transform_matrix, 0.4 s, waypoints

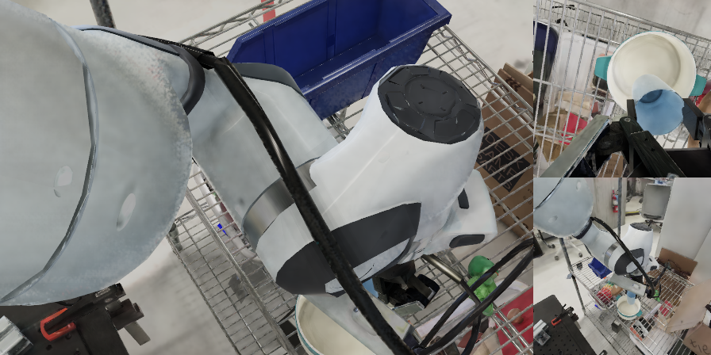R 604 -24 147, 0 0 -100, -35 94 0, 48. Camera 388 -187 825, 25 43 -87, 87 -49 0
matrix: -0.938 -0.347 0.005 0.604 -0.347 0.938 -0.002 -0.024 -0.004 -0.004 -1.000 0.147; gripper: 0.048

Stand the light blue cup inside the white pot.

matrix: -0.938 -0.348 0.000 0.611 -0.348 0.938 -0.006 -0.022 0.002 -0.006 -1.000 0.097; gripper: 0.008
